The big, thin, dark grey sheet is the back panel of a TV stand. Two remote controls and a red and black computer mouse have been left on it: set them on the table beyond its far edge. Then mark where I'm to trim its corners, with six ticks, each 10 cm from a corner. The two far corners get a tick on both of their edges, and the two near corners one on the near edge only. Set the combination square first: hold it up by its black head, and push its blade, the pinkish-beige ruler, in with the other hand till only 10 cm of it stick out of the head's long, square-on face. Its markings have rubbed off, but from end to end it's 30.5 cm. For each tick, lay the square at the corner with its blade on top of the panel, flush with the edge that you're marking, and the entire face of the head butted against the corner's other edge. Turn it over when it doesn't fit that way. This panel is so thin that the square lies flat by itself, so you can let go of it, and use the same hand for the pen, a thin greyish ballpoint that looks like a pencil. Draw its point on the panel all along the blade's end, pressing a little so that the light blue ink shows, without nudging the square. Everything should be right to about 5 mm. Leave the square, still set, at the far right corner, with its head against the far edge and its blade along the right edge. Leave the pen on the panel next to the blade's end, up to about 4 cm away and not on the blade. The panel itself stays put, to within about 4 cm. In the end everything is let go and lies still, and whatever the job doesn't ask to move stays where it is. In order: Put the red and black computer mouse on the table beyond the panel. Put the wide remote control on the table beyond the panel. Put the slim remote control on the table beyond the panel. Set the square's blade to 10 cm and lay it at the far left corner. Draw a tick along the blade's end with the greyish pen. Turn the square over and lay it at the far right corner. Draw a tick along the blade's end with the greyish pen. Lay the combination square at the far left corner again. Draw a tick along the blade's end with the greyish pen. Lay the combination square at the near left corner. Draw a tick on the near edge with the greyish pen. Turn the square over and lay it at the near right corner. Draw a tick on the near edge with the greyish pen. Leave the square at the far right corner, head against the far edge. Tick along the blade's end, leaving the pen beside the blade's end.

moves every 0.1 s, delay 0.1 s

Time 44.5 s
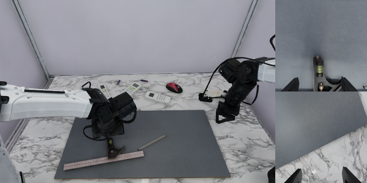C541 R581636366483598508548501588058 L471642352491591540598502518060

L499508487496500498500
L500505489497500497500
L500504490497500497500
L499504491497500497500
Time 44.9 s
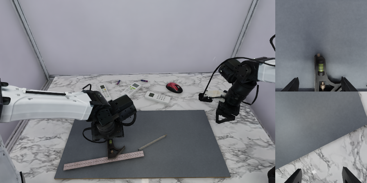C541 R581636366483598508548501588058 L471643351491591540598502518060

L499503491497500498500
L499502491497500498500
L499501492497500498500
L499500494
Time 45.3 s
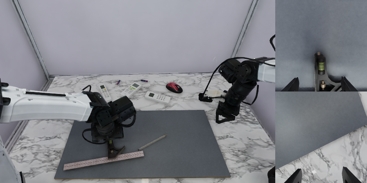C541 R581636366483598508548501588058 L471644350492592538598501518060

L499500497
hold
hold
hold
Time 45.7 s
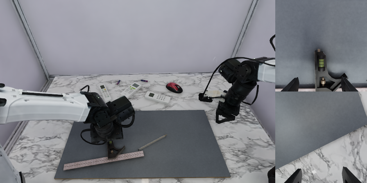C541 R581636366483598508548501588058 L471644349494593537598500518060

hold
L500505501
L500509501
L501517502
L502522502501499501500
L503521503
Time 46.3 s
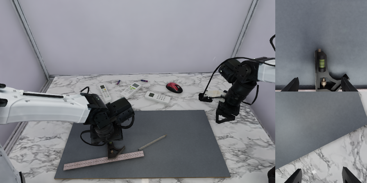C541 R581636366483598508548501588058 L471646348494593537598499518060

L503521503
L502519503
L502517503
L501517503
